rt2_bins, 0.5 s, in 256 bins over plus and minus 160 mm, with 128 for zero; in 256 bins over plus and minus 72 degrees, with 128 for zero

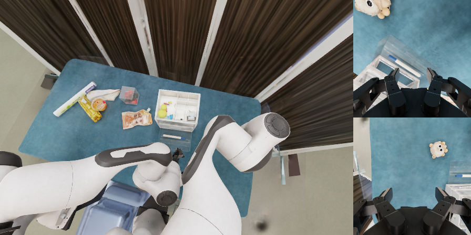R 486 -527 251, 0 -1 -100, -12 99 -1, 85. L 378 -264 111, 50 12 -86, -62 74 -26, 55. Camera 330 -305 956, 28 8 -96, 26 -97 0

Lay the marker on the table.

0 128 128 128 128 128 128 0 156 135 133 103 138 174 153
